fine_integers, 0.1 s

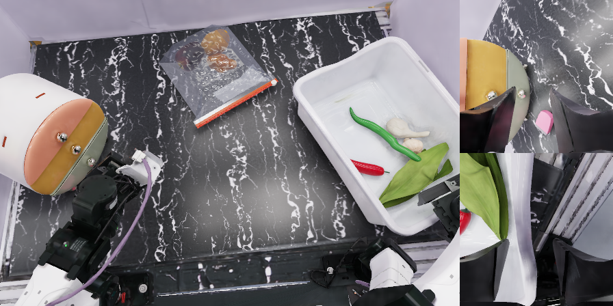R 94 -444 114, 13 -32 -94, -93 -36 0, 64. L 267 250 137, 88 -10 -46, -41 -65 -64, 51. Camera 17 10 825, 35 -2 -94, -9 -100 -1
9384,-44435,11422,23982,-16500,4344,6447,26747,25005,13736,-21642,10794,-13869,5072

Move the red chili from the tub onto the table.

9379,-44442,11430,23982,-16500,4344,6580,25227,28524,14841,-17674,13722,-11071,5092
